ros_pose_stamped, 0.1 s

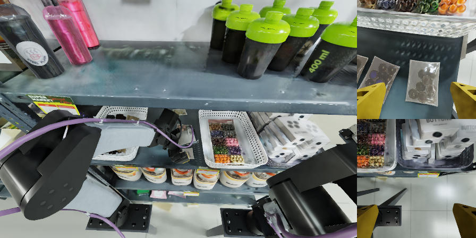R 110 -395 222, 46 0 -89, 2 -100 1, 93. L 255 11 47, 21 -55 -80, -97 -24 -9, 81. Camera -57 27 584, 67 2 -74, 4 -100 0
right_pose: {position: {x: 0.1096, y: -0.3950, z: 0.2216}, orientation: {x: 0.971, y: 0.013, z: 0.238, w: 0.002}}
right_gripper: {position: 0.0930}
left_pose: {position: {x: 0.2555, y: 0.0107, z: 0.0472}, orientation: {x: 0.740, y: -0.596, z: 0.270, w: 0.157}}
left_gripper: {position: 0.0810}

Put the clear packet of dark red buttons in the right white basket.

right_pose: {position: {x: 0.1097, y: -0.3948, z: 0.2217}, orientation: {x: 0.971, y: 0.013, z: 0.239, w: 0.002}}
left_pose: {position: {x: 0.2548, y: 0.0074, z: 0.0456}, orientation: {x: 0.740, y: -0.599, z: 0.261, w: 0.161}}
left_gripper: {position: 0.0814}
